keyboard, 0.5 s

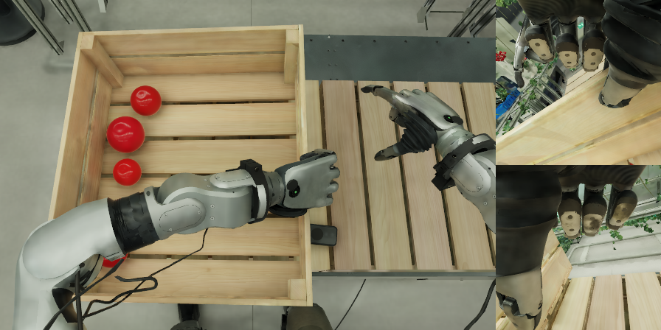R 212 527 226, -41 91 6, 21 16 -96, 85, tips -17 -56 136, -18 -165 129, 3 -89 86, 15 -87 85, 32 -94 83. L 103 549 150, 9 90 42, 100 -10 -1, 7, tips 2 89 130, 0 111 132, 9 87 86, 22 90 85, 38 96 78. Camera 986, 3 95 30, 100 -3 0

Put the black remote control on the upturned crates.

R> a4 f5 s25 q3 j1 x7 thumb 1 -3 0 index 1 4 2 L> a9 r15 l2 x7
